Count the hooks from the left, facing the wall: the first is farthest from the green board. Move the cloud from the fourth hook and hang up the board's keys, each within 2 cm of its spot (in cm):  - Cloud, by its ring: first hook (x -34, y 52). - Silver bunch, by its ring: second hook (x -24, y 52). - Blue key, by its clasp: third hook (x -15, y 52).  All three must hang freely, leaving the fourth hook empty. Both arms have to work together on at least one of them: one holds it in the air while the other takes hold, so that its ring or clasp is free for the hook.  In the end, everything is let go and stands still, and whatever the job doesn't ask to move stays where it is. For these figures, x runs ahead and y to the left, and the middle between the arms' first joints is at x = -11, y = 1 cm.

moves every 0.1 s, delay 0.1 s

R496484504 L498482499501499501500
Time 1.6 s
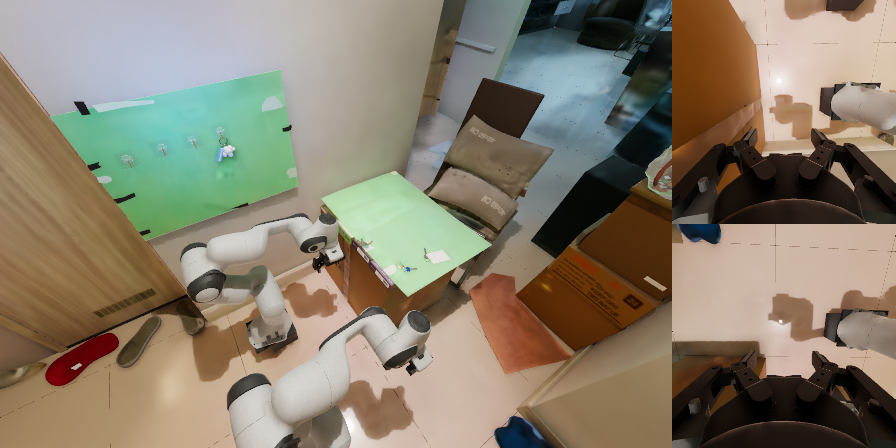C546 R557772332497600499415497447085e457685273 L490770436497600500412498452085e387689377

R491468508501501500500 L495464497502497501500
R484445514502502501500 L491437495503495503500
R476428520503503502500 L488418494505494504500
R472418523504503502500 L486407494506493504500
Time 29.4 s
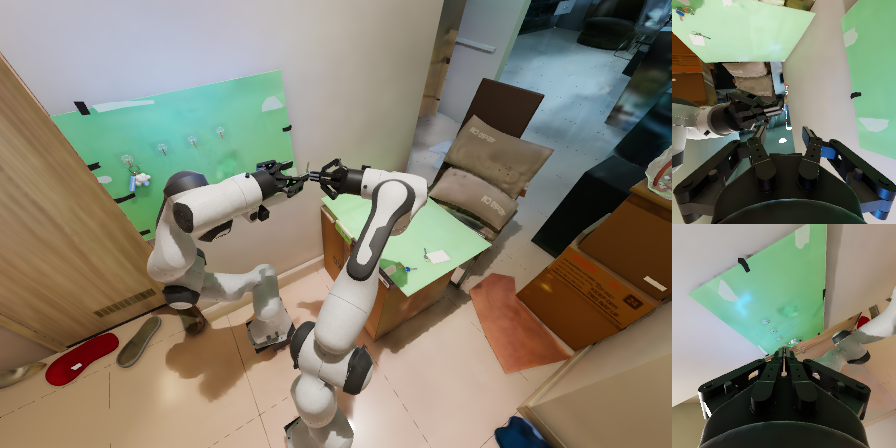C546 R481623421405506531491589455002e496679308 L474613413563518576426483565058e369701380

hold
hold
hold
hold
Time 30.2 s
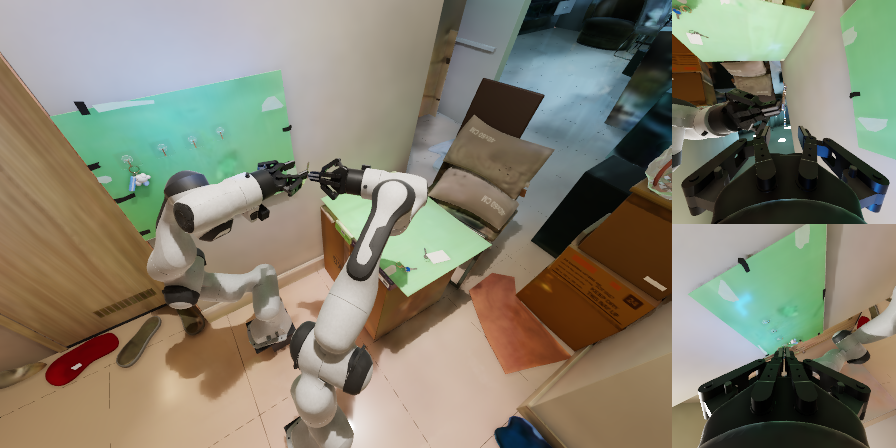C546 R481623421405506531491589455002e496679308 L474612415562517576425483564036e369701381

L513500516500501500486
L514501514500501500495
L514500511
L513500510
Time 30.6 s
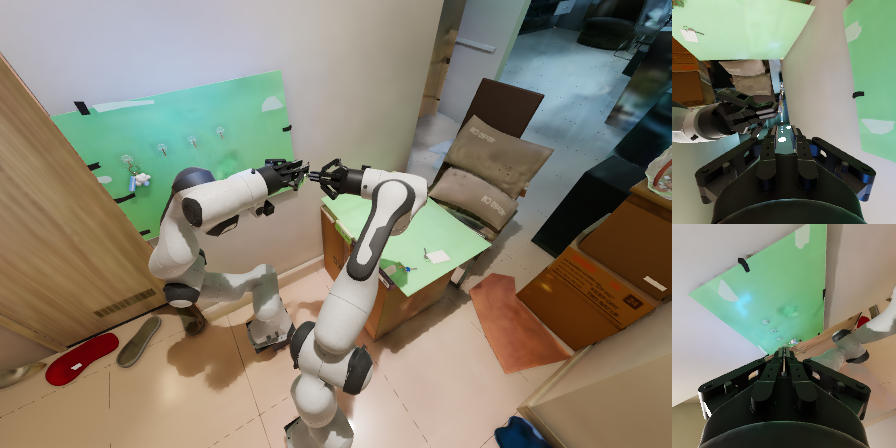C546 R481623421405506531491589455002e496679308 L477613420563516576426483565022e369701382

L511500507
L509499505
L507498503
L505498501
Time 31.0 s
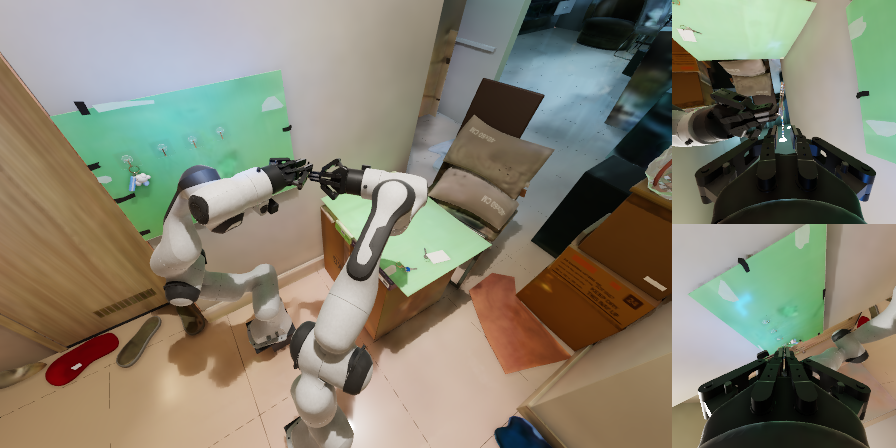C546 R481623421405506531491589455002e496679308 L479614422563517576426483565022e369701382

L504497501
L504497500
L504497500
L503497500
L503497500
L502497500
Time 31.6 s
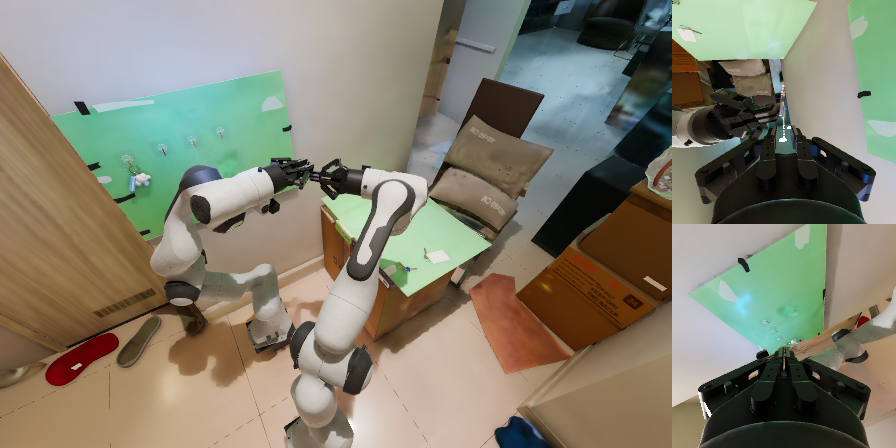C546 R481623421405506532491589455002e496679308 L480614422563517576426482565022e369700383

L500497500
L499497500
L499497500
hold
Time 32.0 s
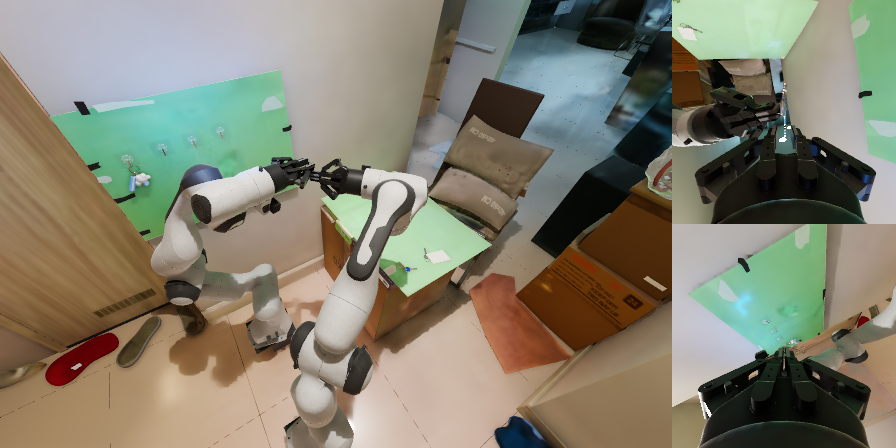C546 R481623421405506532491589455002e496679308 L480613422563516576426483565022e370700383

hold
hold
hold
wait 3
L499501500499499501478
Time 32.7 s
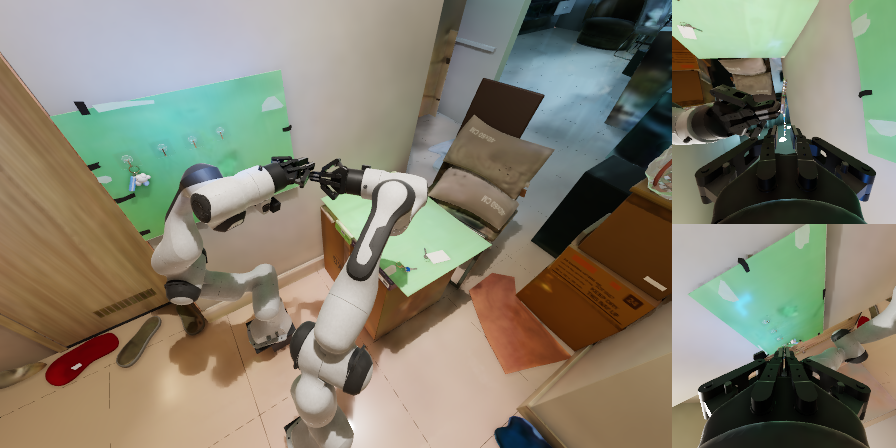C546 R481623421405506532491589455002e496679308 L480613422563516576426483565022e370699383

L499501500499499501478
L499501499499500501481
L500501499500500500491
hold
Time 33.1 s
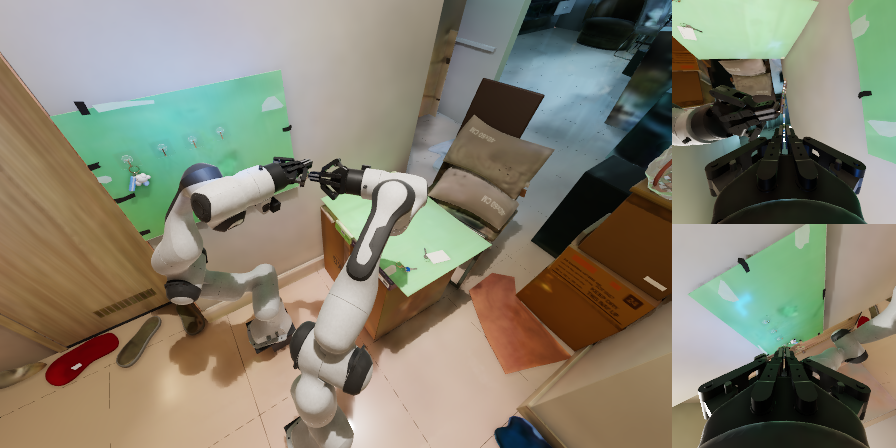C546 R481623421405506532491589455002e496679308 L480613422563517576426484565003e370699383

hold
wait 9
R501500500500500500514
R501500500500500500508
R501500500500500500507
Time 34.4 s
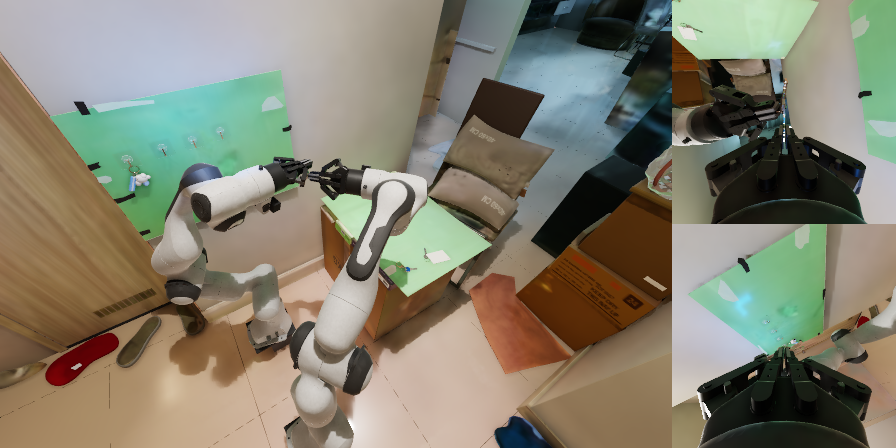C546 R481623421405506532491589455012e496679308 L480613422563517576426484565003e370699383

hold
hold
hold
hold
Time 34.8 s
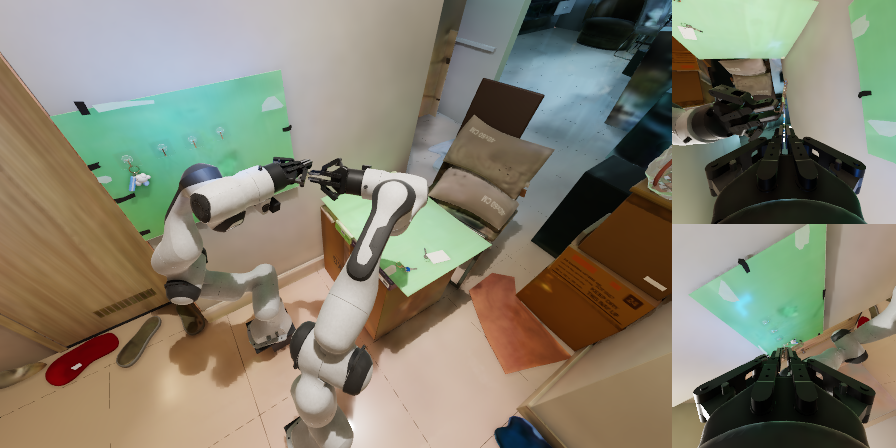C546 R482623421405506532491589455010e496679308 L480613422563517576426484565003e370699383

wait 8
R504500499
R508499497
R518499494
R526498491
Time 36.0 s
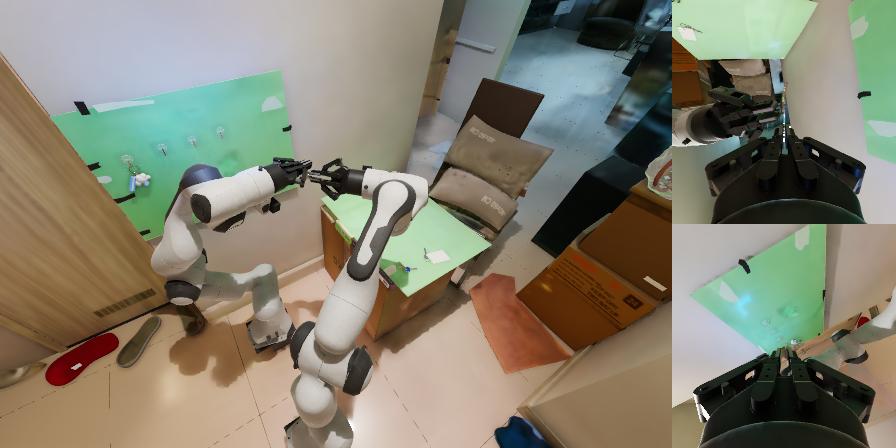C546 R482623421406506532490589455010e497679308 L480613422563517576426483565003e370700383

R544497483
R559494478
R566495463 L490497501497495489497
R566496451501497502500 L479494502494490478497
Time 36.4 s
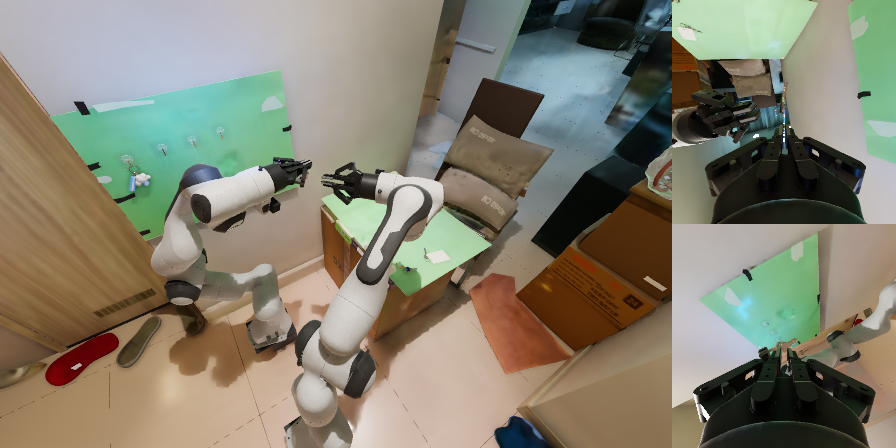C546 R497624415406508534491589455010e500679307 L479613422562517576425486564003e369701381

R559500438501497502500 L463491503491484462497
R552502430500498502500 L451490503490479452497
R546504426 L443492503492478444497
R542507424 L439494503493478441497
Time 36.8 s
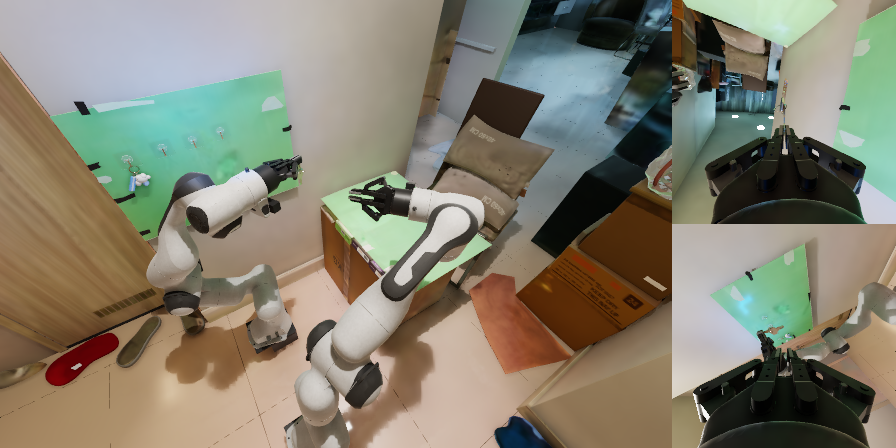C546 R514626398406508533492589455010e504680305 L470609423555504584418521553003e368706373

R539508424500499503500 L438496503496482438497
R539508424500499503500 L437498504497485437497
R539508425501499503500 L434501506497487436497
R540509425501499503500 L431503508496489435497
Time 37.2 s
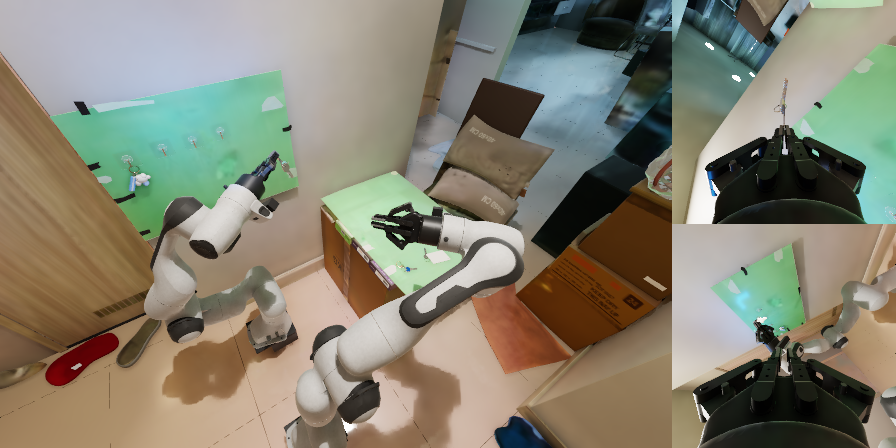C546 R528629374406509533492589455010e506679299 L453607424533482593439571535003e369718355

R541509426500499503500 L429505508496490434497
R543509427500498503500 L428506507496491433497
R546510427499498503500 L427508506499491432497
R548511428499497503500 L428511505501492432497
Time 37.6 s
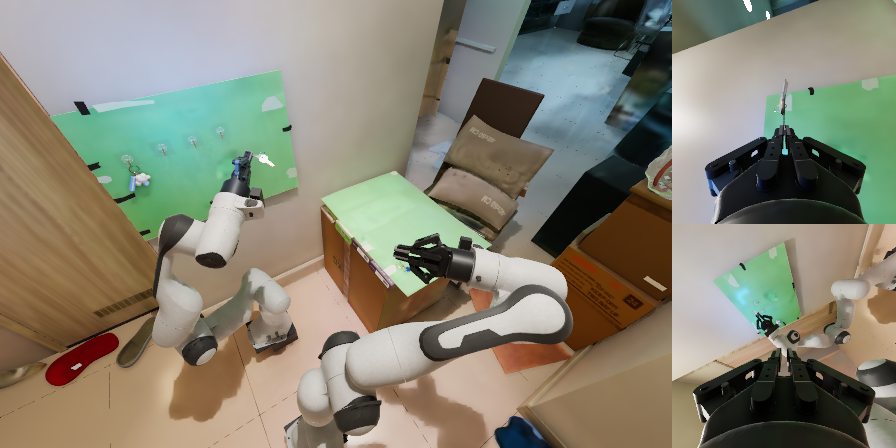C546 R541632348406506534490590457010e510680294 L430608426503475597504597525003e380729337

R547511433499497501500 L429514505505492432497
R546511438498497500500 L430518505507493432497
R537510453498497499500 L431521505511493433497
R529509466497497498500 L432523505514492433497e570511474
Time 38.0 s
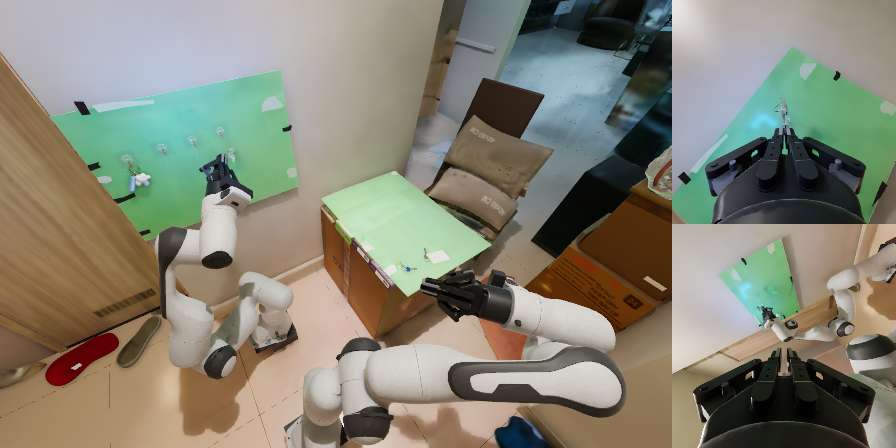C546 R554635327406503534487590458010e519683291 L409613428477477594562571533003e396734327

R518507482497497497500 L432524505519491435497e576507479
R509504493497497497500 L431524505523490436497
R504502498497497497500 L431518506518492454497
R502501500497497498500 L430512507512495471497
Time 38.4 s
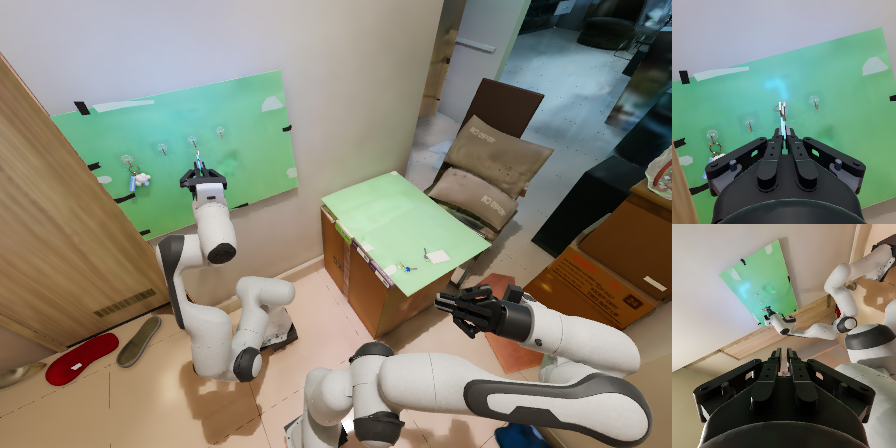C546 R557636323406504534488590457010e524685290 L388620429453481586586514549003e413736321

R502501499498497498500 L443504509506499485497
R503502499498497499500 L454498511503502493497e492486505
R504502500 L473494512501502497497e491486505
R503502501 L487492511
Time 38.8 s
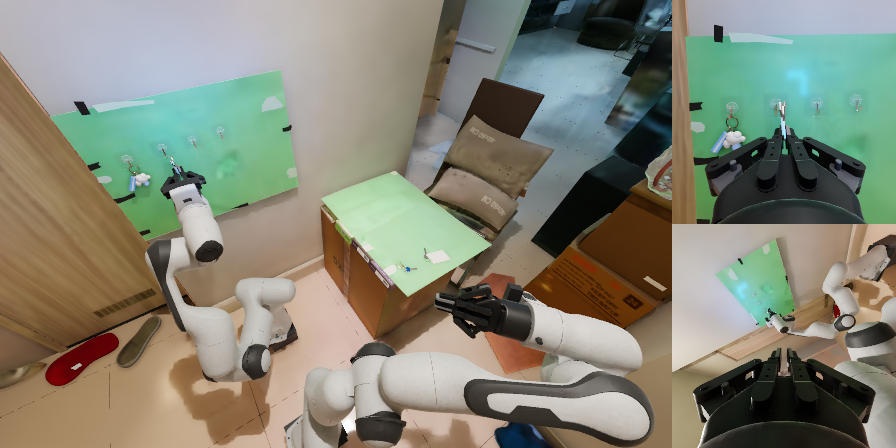C546 R557636323406505533490589456010e526686290 L373623429449483584586499551003e419736321

R502501501 L495491509
L497491507
L497491506
R498499500 L497492506
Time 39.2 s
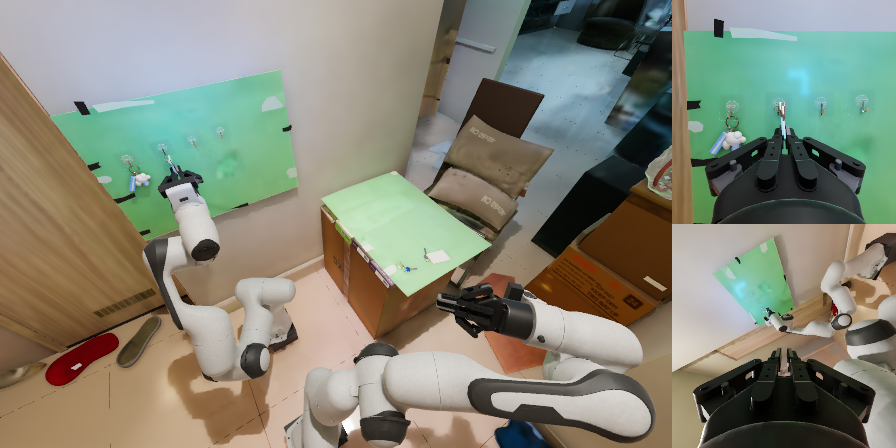C546 R558637323405506531491589455010e528687291 L373623430449483585586499551003e419735321

R498499500 L497493505
L497495503
L498497501
hold
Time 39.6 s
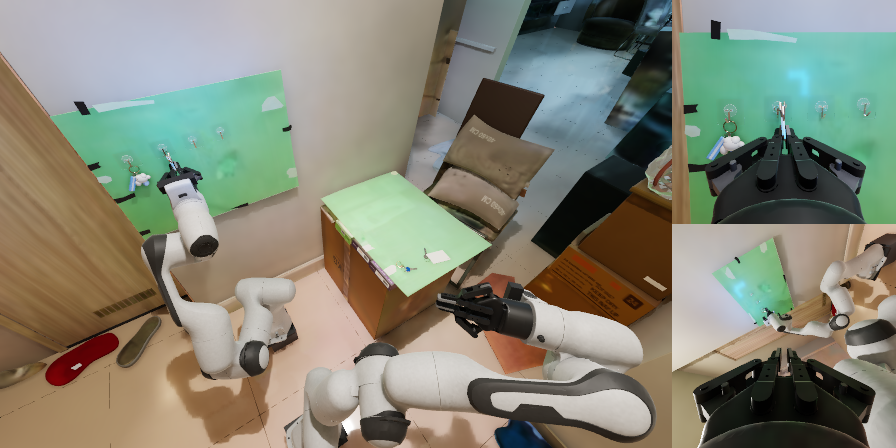C546 R558637323405506531491589455010e528687291 L372621432450483585586500551003e418732322

hold
L500502498
L500503499
L501503499
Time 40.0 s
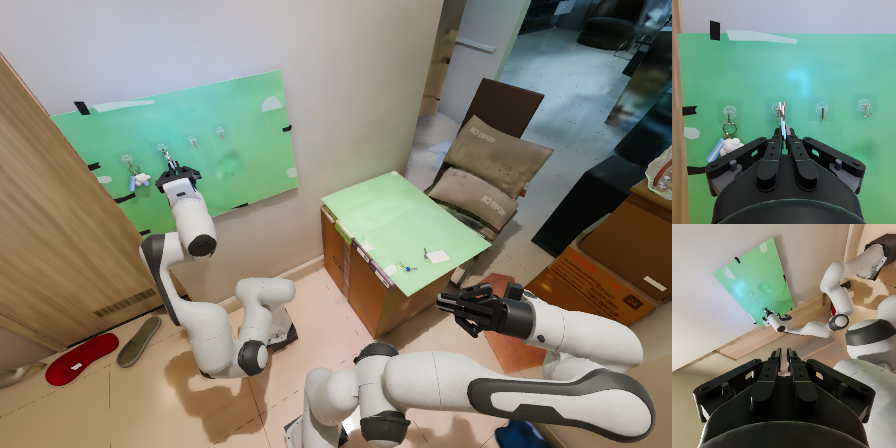C546 R558637323405506531491589455010e528687291 L372620432450483585586500551003e417732322

L501503499
L501503499
L501503499
L501503499
L498504502
L496506506
L493508511
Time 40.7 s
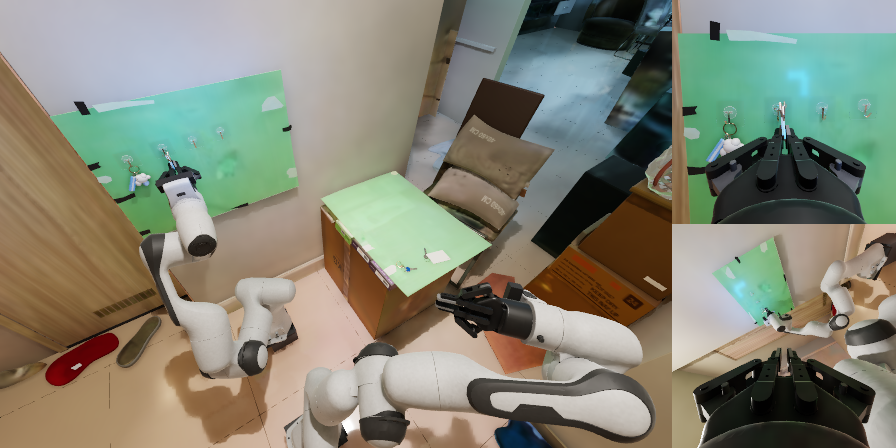C546 R558636323405506531491589455010e527687291 L371620432450483585586500551003e417732322

L490509516
L490508517
L491506517
L493503514e508490503
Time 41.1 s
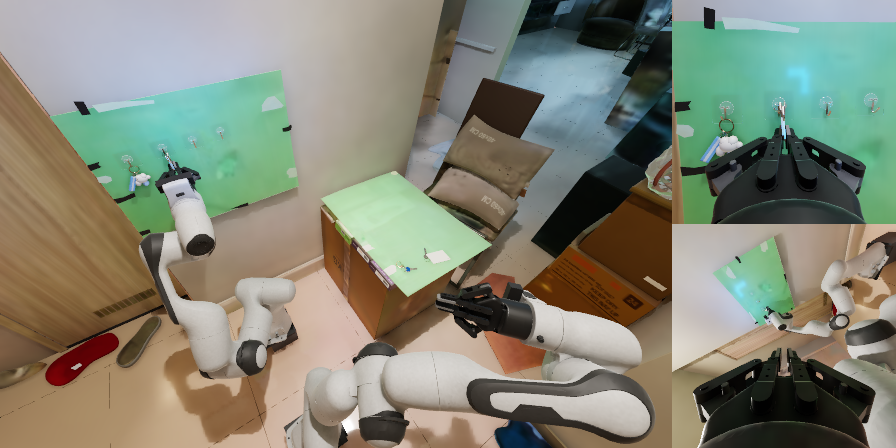C546 R558636323405505531490589455010e527687291 L369623435451484585587500550003e417732322

L495500512e509490503
L496499508
L496499505
L496499503
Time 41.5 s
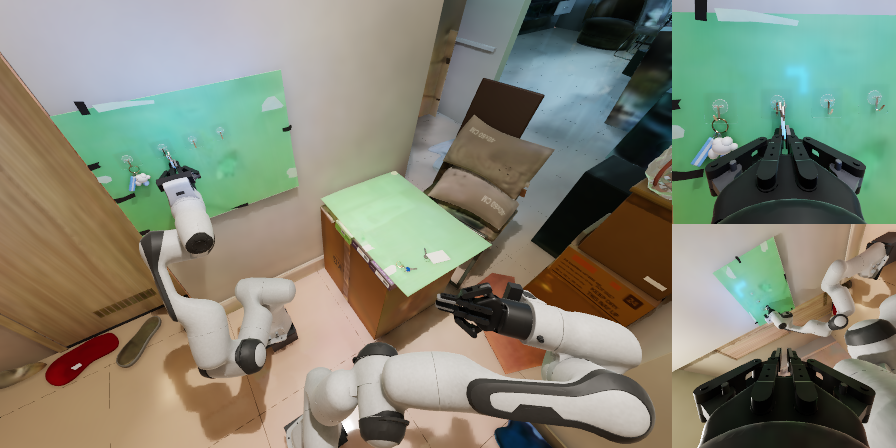C546 R558636323405505531490589455010e527687291 L368623438452483586587501549003e417731322

L496499503
L497499503
L497500503
L498500502
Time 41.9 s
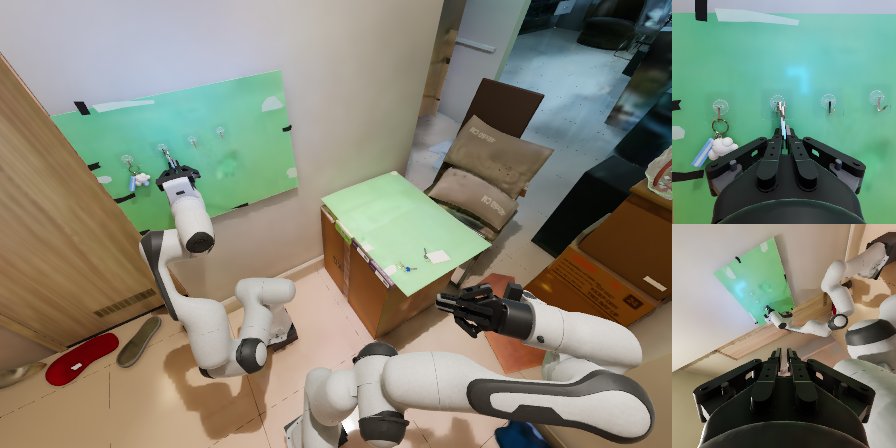C546 R558636323405505531490589455010e527687290 L368623438451483585587501550003e417730323

hold
hold
hold
L502502500
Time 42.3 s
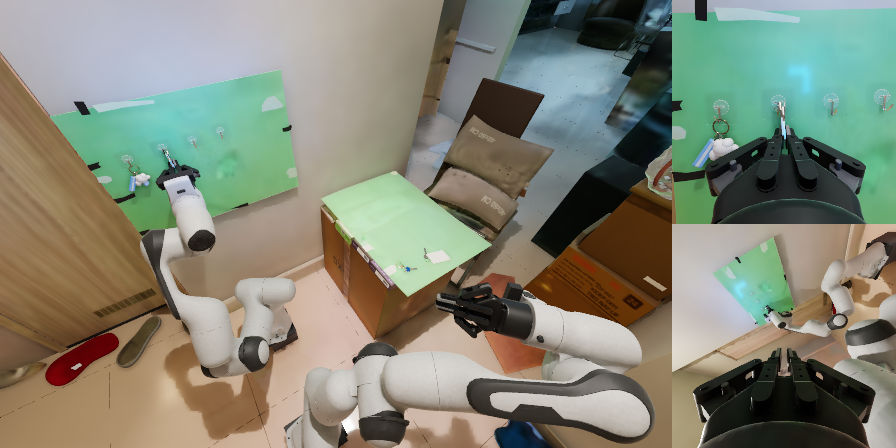C546 R558636323405506531490589455010e527687291 L367623438449483585586501552003e419729323

L502503500
L502506500
L502508500
L502510499
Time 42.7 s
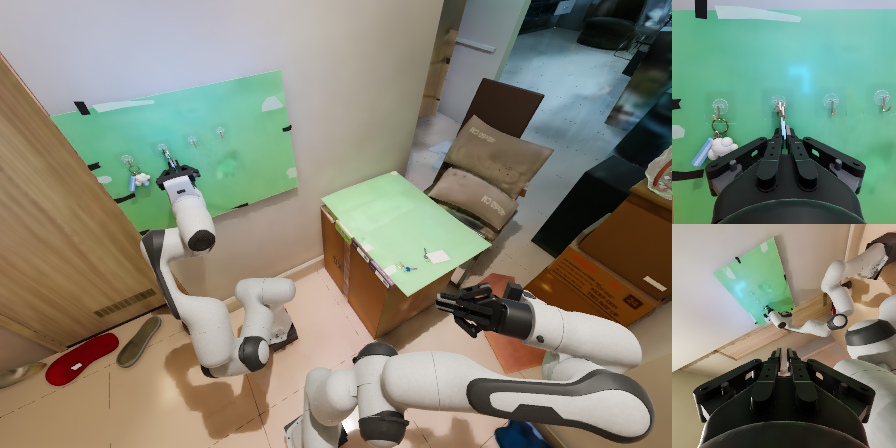C546 R558636323405506531490589455010e527687291 L367623439450483585586500551003e419729323

L502512498
L501512498
L501512497e507509496
L501510497e507509497
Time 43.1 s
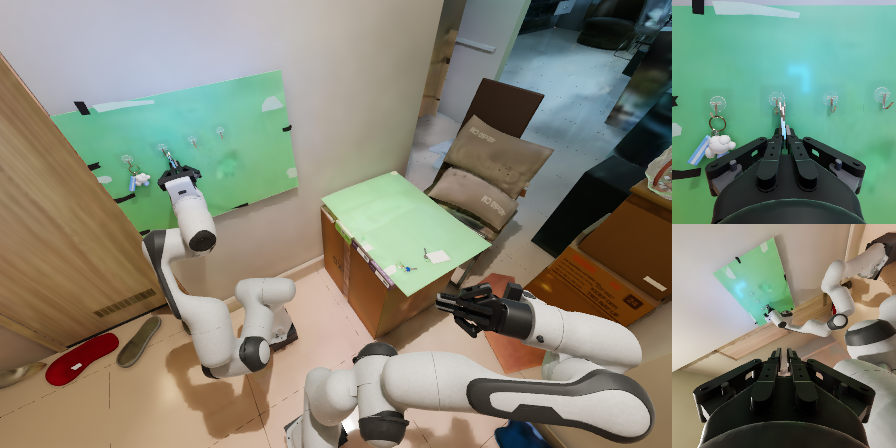C546 R558636323405506531490589455010e527687291 L367625439450483585586500551003e420729323

L501509496
L501508496
L501507496
L501506497
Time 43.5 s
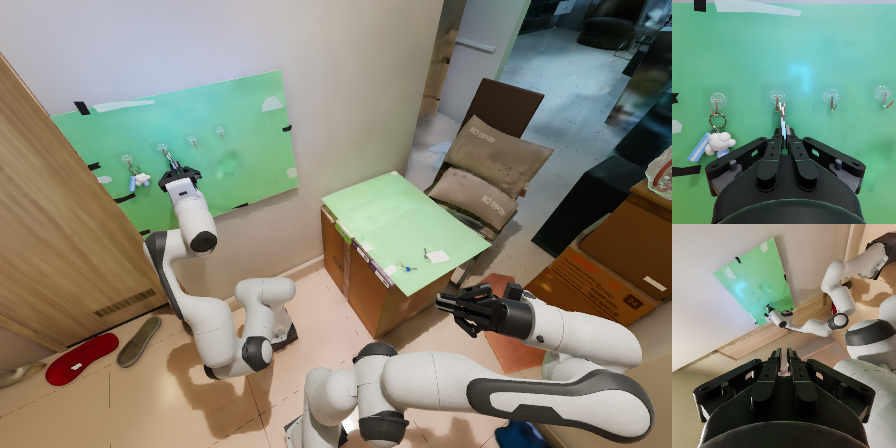C546 R558636323405506531490589455010e527687291 L367626439449483585586499551003e422730323

L501505497
L501504497
L502502498
L501501499
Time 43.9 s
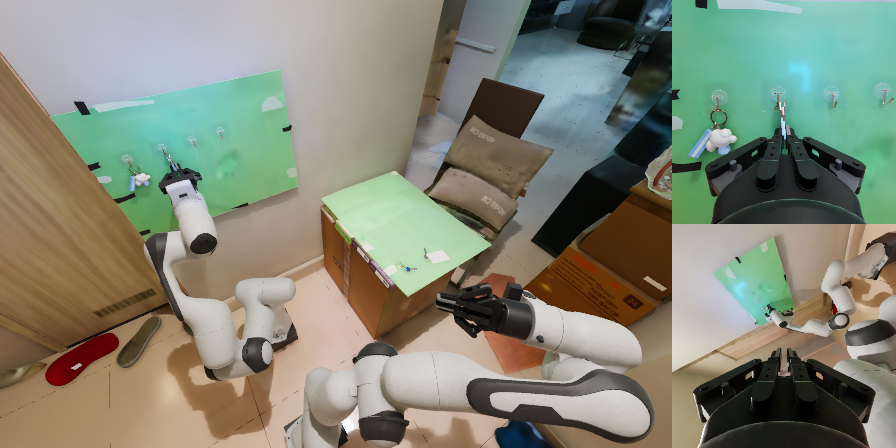C546 R558636323405506531490589455010e527687291 L367627439450483585586499551003e422731322

hold
hold
hold
hold
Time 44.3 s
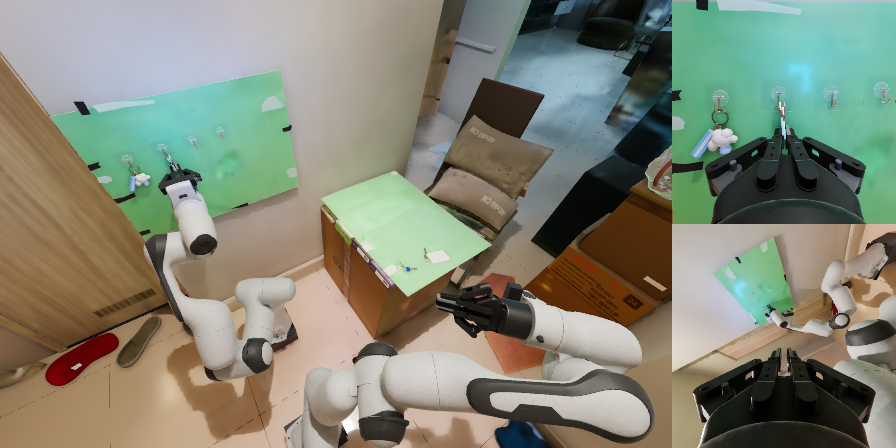C546 R558636323405506531490589455010e527687291 L367627438450483585586500551003e422731322

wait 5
L501500501500501500540
L501500501500501500540
L502500501500501500540
L502498499501501500540
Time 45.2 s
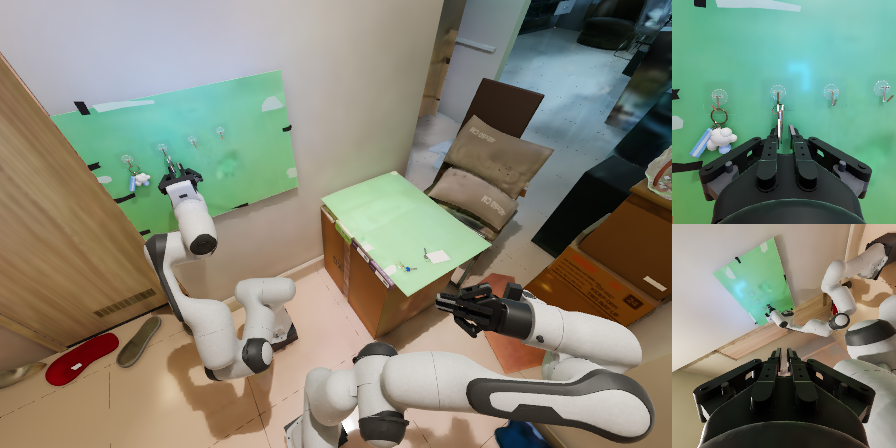C546 R558636323405506531491589455010e527687291 L367627439450483585586500551019e422731322

L501498499501500500532
L501498498501500500524
L500498498501500500515
L500498499501500500507
